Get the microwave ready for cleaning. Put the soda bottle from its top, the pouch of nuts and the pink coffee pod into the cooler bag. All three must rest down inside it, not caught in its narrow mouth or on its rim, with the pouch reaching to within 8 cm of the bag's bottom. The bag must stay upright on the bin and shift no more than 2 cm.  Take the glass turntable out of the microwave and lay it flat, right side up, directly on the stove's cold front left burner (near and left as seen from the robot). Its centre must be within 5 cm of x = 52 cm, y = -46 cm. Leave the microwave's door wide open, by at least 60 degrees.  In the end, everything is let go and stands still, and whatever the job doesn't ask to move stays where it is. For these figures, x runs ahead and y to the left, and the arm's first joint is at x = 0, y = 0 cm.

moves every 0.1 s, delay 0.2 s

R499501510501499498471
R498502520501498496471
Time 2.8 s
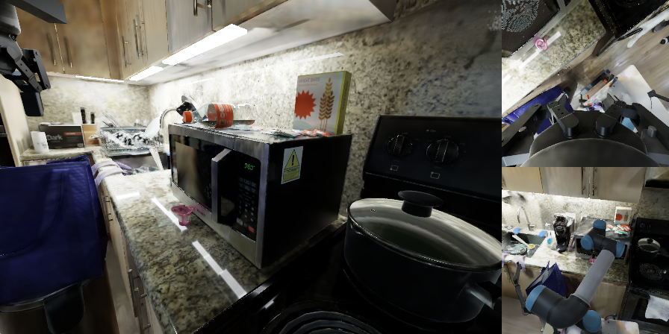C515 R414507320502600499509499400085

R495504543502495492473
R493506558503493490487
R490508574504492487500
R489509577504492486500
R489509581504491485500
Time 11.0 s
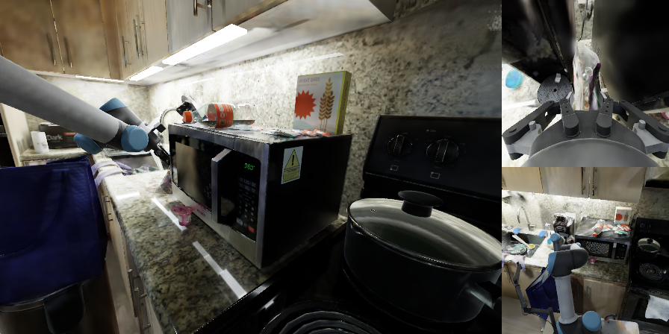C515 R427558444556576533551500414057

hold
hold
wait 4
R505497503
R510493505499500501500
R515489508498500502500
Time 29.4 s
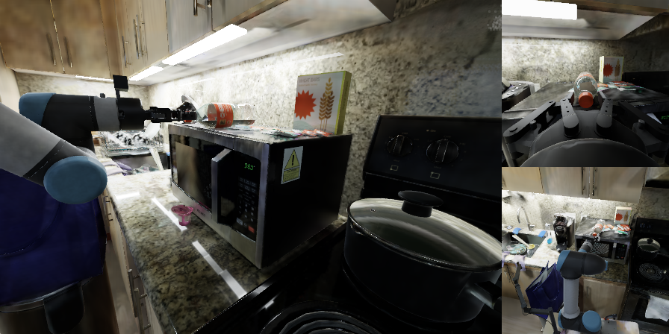C515 R462505386585500553553500415036

R500500500500500500472
R500500500500500500472
R500500500500500500473
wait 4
R495491497
R491483495
R480473492500500501490
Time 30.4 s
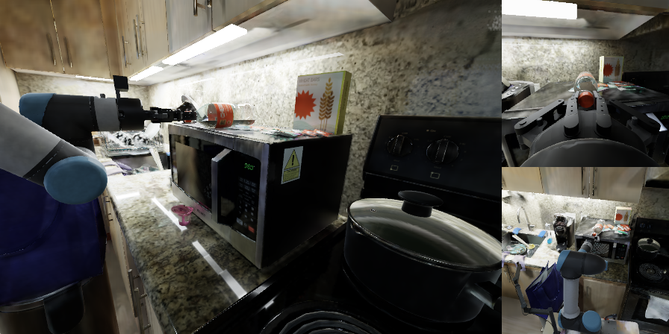C515 R462505386585500553553500415027

R471471493
R452475495498499503490
R439481499497499504490
R428485501496499506490
R425485502497499507490
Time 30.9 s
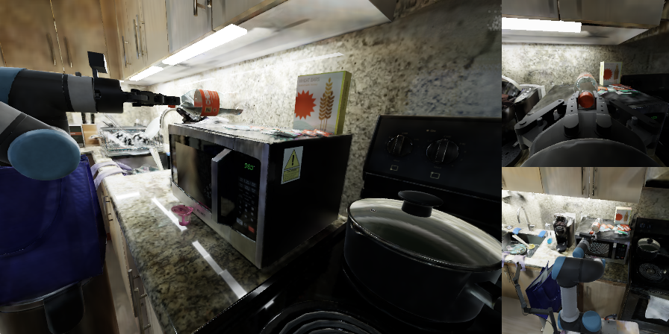C515 R450496384585503553553500415027

R424486502495500511490
R424487501493501514490
R431488500491502517490
R437489500491503518490
R446490500492504519490
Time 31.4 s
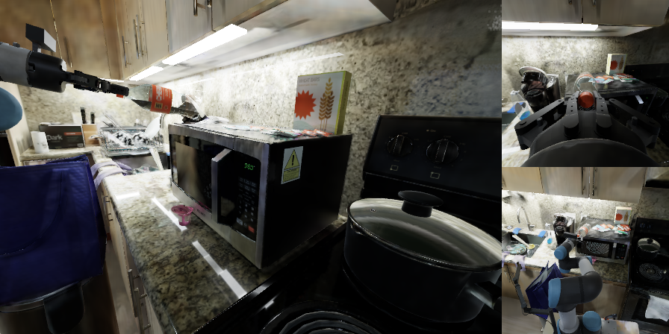C515 R417491385582522552553500415027

R449491500492504519490
R454492499492504520490
R454492499491504521490
R452492499490505522490
R449491499489505523490
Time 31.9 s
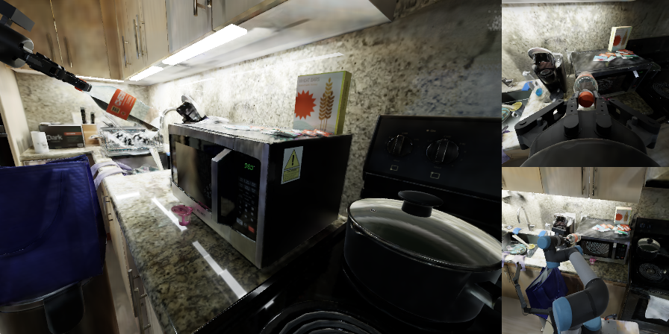C515 R391489385572557540547502412027

R444492500487506526490
R440493500486507529490
R435497500485505532490
R432500499485503533490
R437506498486499532490
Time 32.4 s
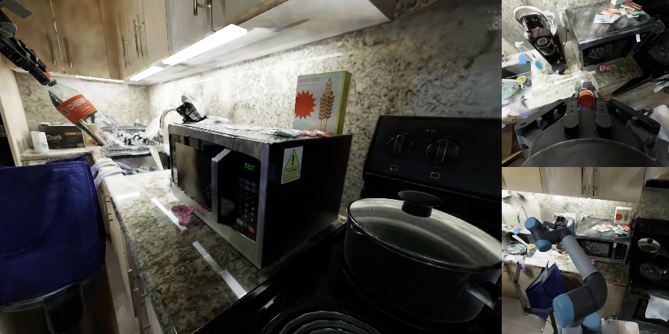C515 R369487384548585521539501408027

R442509498487498530490
R458510498490497523490
R468508499493497517490
R486504499497498508490
R494501500499499503490
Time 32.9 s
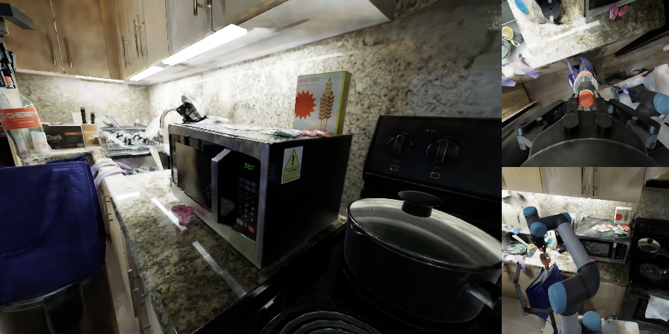C515 R344491383505600501540499408027

hold
hold
hold
hold
hold
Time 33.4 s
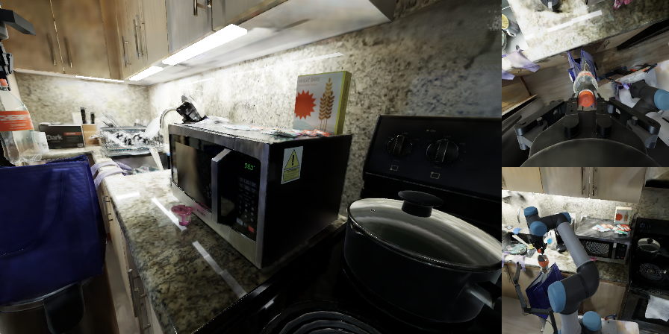C515 R341491383500600499541499409027

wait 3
R499509500500500501490
R498519500500499503490
R497535499500499504490
R497542498501498505490
R498548497503499503490
R499547497506499503490
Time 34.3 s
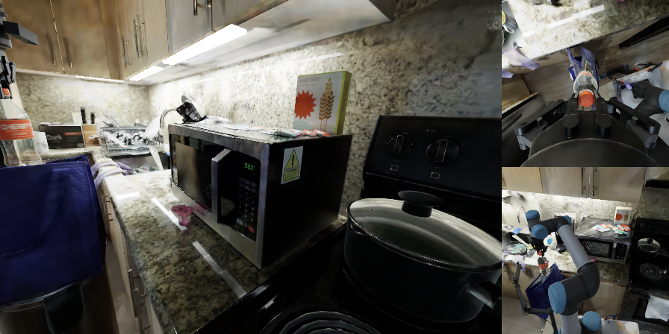C515 R340499383497600499542501409027

R500547496508500501490
R500546496509500501490
R500547496509500501490
R501547497508500501490
R501547498507500501490
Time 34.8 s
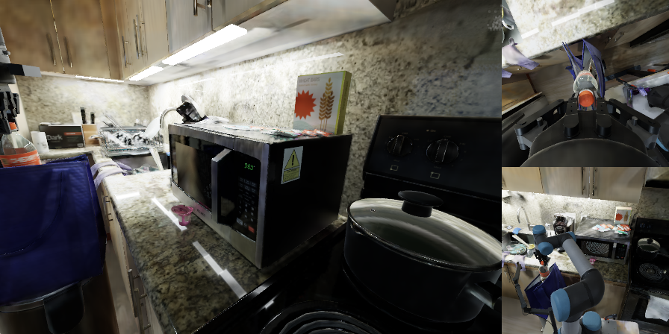C515 R340521382494599509543511410027

R500547500506500500490
R499547504505500501490
R499547507503500500490
R499547510
R499547511
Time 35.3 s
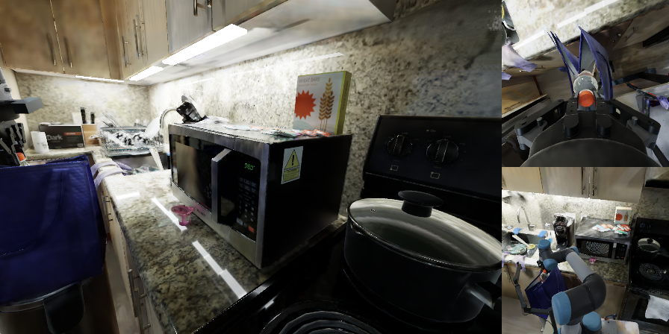C515 R340542383493598519542520412027

R498545510499500500490
R498544509498500500490
R498542508497500500490
R498542508496500500490
R498541507496500500490
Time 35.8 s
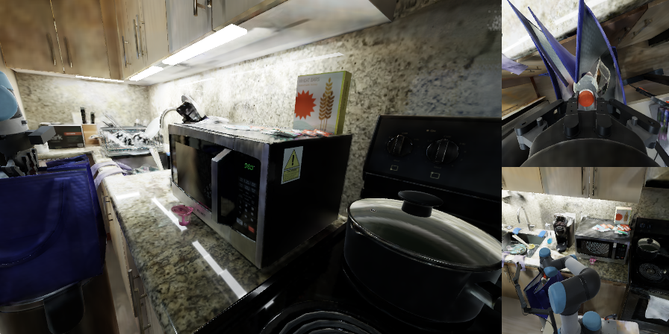C515 R340564388493598518542519411027

R498541506496499500490
R499534503497499500490
R499527501
R499520500498500500490
R498518500
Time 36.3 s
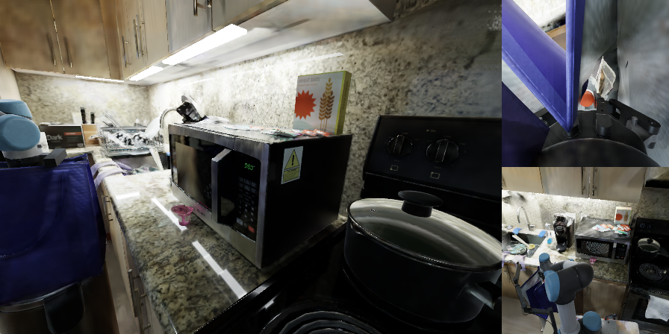C515 R339578391493599513543515411027

R498511499
R499505499
hold
hold
hold
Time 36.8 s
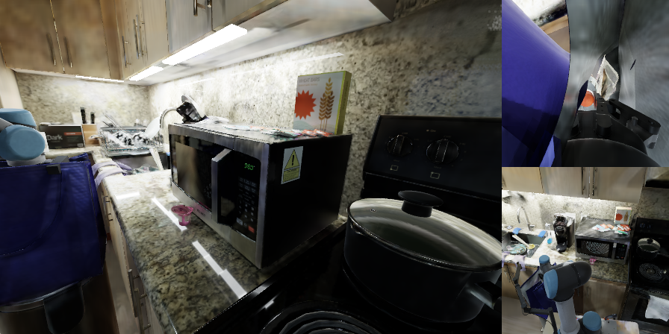C515 R339583392493599512543514411027

hold
hold
R500500499500500500515
R500500500500500500515
R500500500500500500515
R500500500500500500509
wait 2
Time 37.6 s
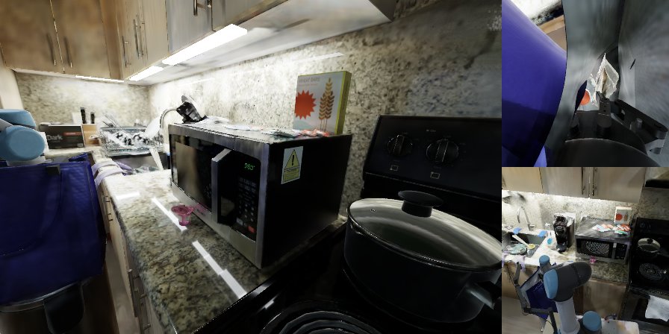C515 R339584391493599512543513411042

hold
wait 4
R500490499501500499500
R500480497
R501462494502500497500
R501450492502501496500
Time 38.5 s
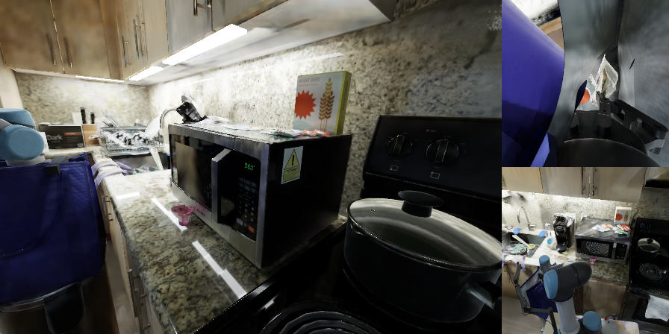C515 R339582391494599512543513411042

R501441491502501496500
R501440491502501496500
R502435491501500498500
R502430491500500499500
R510428492498500498500
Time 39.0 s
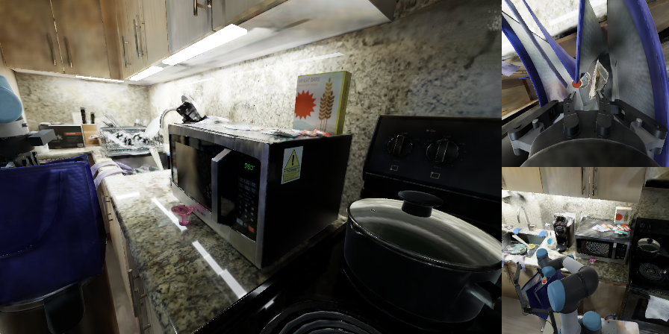C515 R340560387499599514543513411042

R518431492498501496500
R538440493498502492500
R552448493498503490500
R568464490501504490500
R573475486504505492500
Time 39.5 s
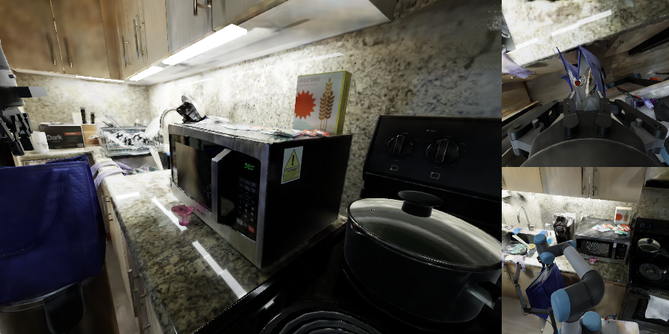C515 R348531383505599511542508410042

R577491479509507495500
R576499476511508497500
R576507473513508499500
R575508473513508500500
R575510472513508500500
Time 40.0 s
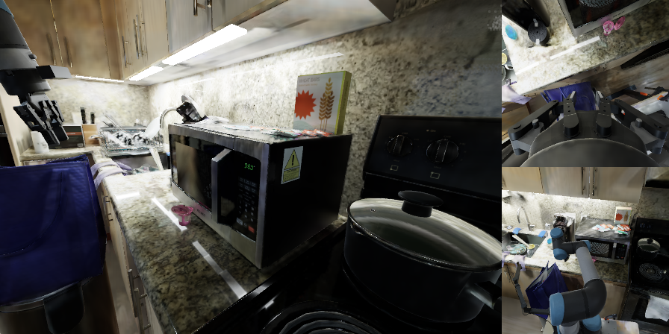C515 R381524375516597520535513407042

R575510472513508500500
R575510473513508500500
R575511474513508500500
R573518478514508500500
R571525483514508499500
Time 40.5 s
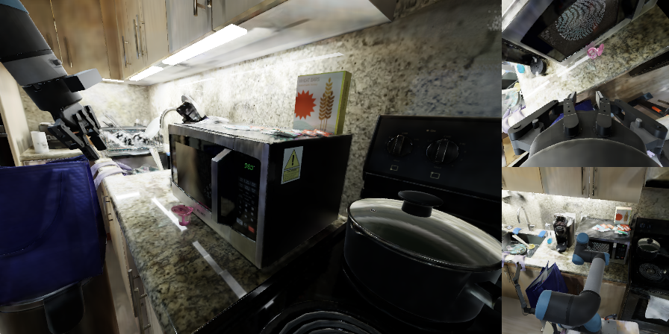C515 R414529364520591537523532408042

R562535493512507500500
R554540500511507500500
R542546508509506501500
R536548511509505500500
R525540512506504500500
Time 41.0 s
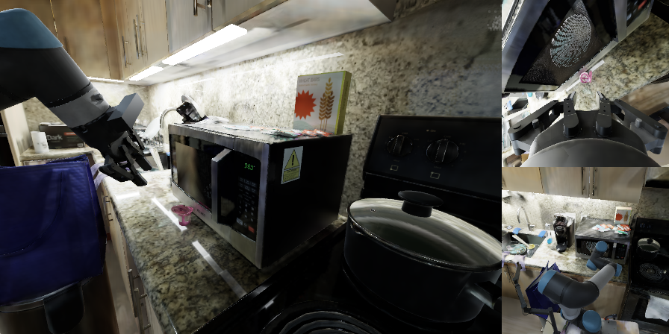C515 R443542359526582551514549414042

R518531509504503500500
R508516505
R503508501
hold
hold
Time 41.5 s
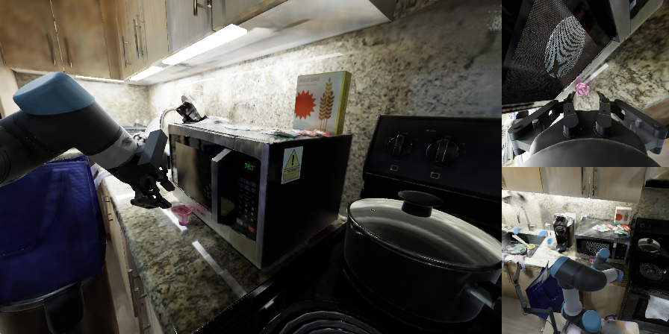C515 R452555363529578556510556417042

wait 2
R502508505500500501483
R504514509500500501483
R506521514500500500484
R507522516
R507520515
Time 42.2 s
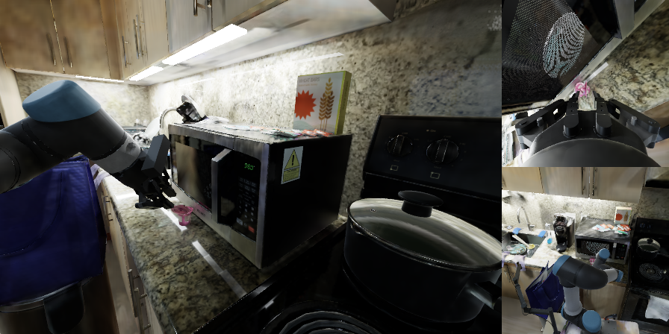C515 R453559365528578556509556417026

R507516513
R506511509
R505510509
R503506506
R502503503
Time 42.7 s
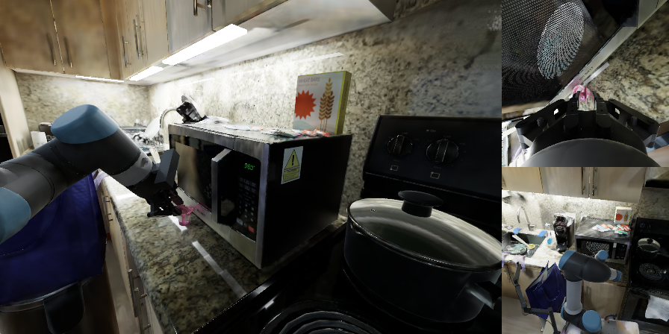C515 R455566371528578556509556417025

hold
hold
hold
hold
hold
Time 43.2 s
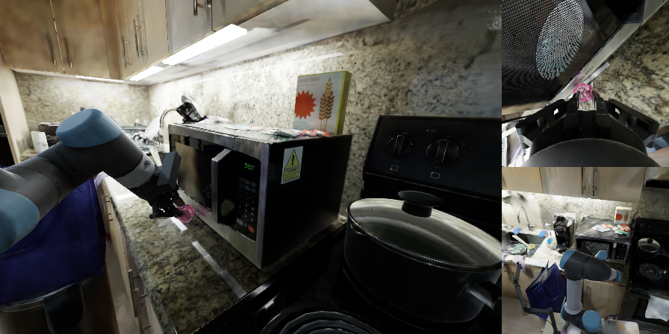C515 R456568371528578556509556417025

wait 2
R500500500500500500475
R500500500500500500475
R500500500500500500476
R500500500500500500491
hold
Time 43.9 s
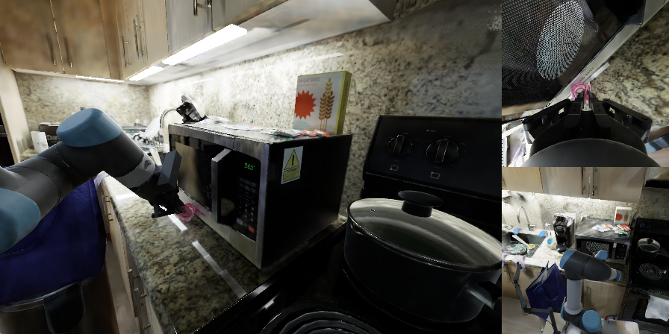C515 R456567372528578556509556417007

hold
hold
hold
hold
hold
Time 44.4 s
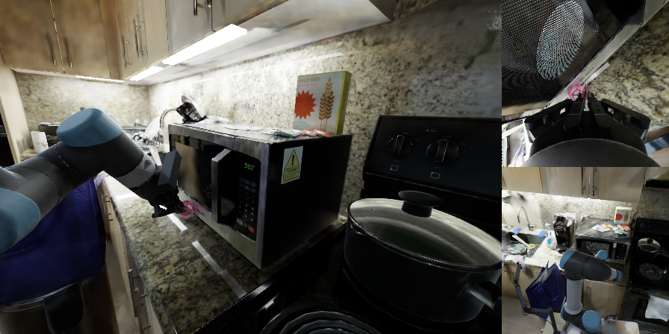C515 R456567372528578556509556417005

hold
hold
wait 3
R496492497
R493484493
R486471489
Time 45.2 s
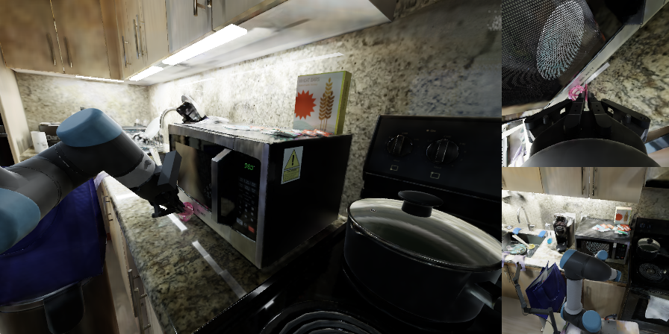C515 R456567371528578556509556417005

R481465487499499501496
R469458492495497501496
R461456498492495502496
R451452506488493502496
R446450509487493503496
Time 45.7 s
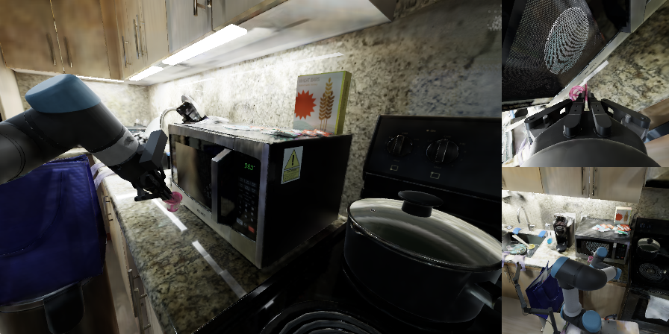C515 R447554368526580553510553416005

R442449512485492503496
R442449512486492503496
R441451512486492503496
R440453511486492503496
R436459511486493503496
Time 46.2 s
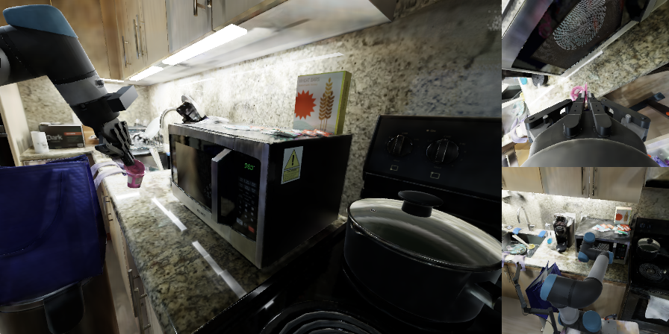C515 R423533372516591537518534408005

R434463511487493502496
R431472510489494502496
R430477509490494502496
R428486508491495502496
R428490508491495502496
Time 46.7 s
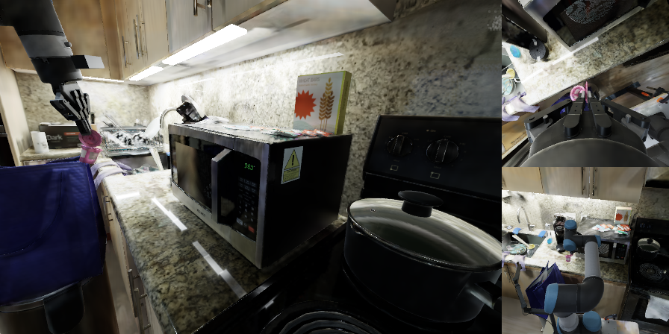C515 R394516377509598519528516405005

R427496507492496502496
R427497507493496502496
R431499506494497502496
R435498506494497501496
R451499504495498501496
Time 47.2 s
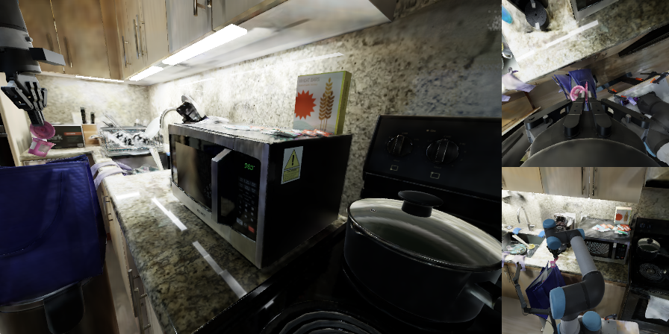C515 R361513380505600507534505406005

R464499503496498501496
R484500501
R493499501
hold
hold
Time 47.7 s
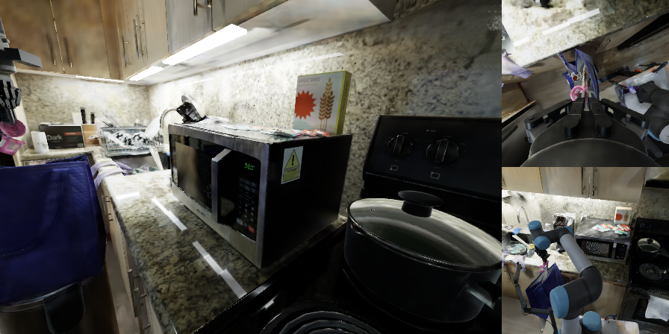C515 R344512381503600501537500407005

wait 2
R501507493500500501496
R501515487499499503496
R501526486
R501531491
R500535495
R500535497
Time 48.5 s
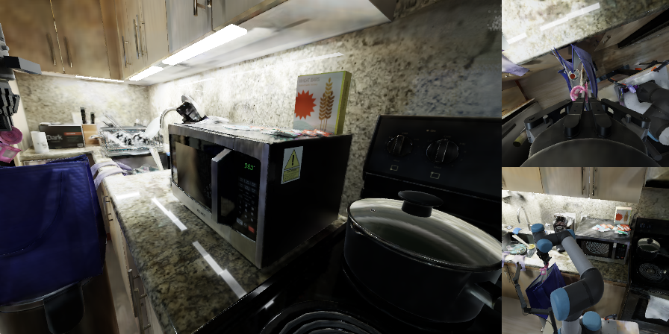C515 R344518378500600500538500407005

R499535500
R498535501500501501496
R495535504500502501496
R493535506500504502496
R492539507500505502496
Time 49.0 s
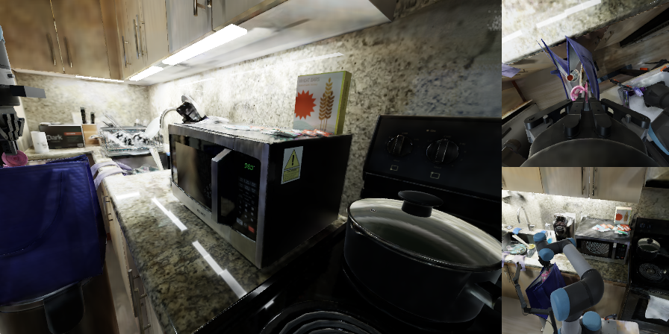C515 R343536378499600500537500407005

R492543505499506503496
R492547503499507503496
R493548502498507504496
R492548501499507505496
R491548500498507506496
